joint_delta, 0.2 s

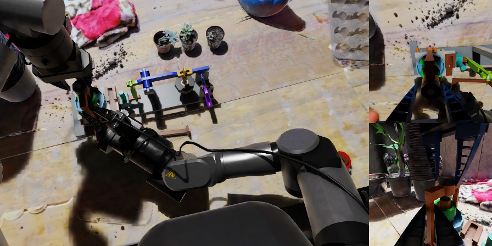R joints -57 -27 83 -91 61 41 27, 452 171 122, 69 72 0, 72 -69 0, 14. L joints -104 42 -85 -46 108 90 65, 502 177 172, 0 1 -100, -2 -100 -1, 43. Camera 144 -7 841, 30 -6 -95, -21 -98 0

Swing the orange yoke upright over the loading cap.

R500500500500500500500486 L499500501501504501500457
